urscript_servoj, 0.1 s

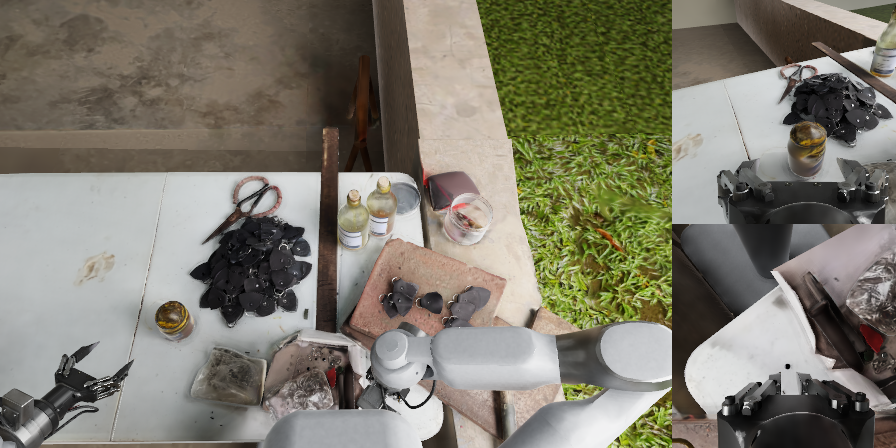R joints -123 -42 86 138 15 -27 -66, 240 -128 59, 0 0 -100, 58 81 0, 17. L joints 136 -50 -111 -124 -56 32 48, 302 437 181, 75 -32 -57, -39 -92 -1, 88. Camera 53 -35 1181, 48 1 -88, -1 -100 -1
servoj([-2.1404, -0.7245, 1.5069, 2.4068, 0.2617, -0.4635, -1.1466]) # right
rq_move(206) # right
servoj([2.3664, -0.8742, -1.9357, -2.1610, -0.9722, 0.5646, 0.8395]) # left
rq_move(0) # left

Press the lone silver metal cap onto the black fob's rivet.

servoj([-2.1618, -0.7324, 1.4913, 2.3989, 0.2440, -0.4706, -1.1277]) # right
rq_move(211) # right
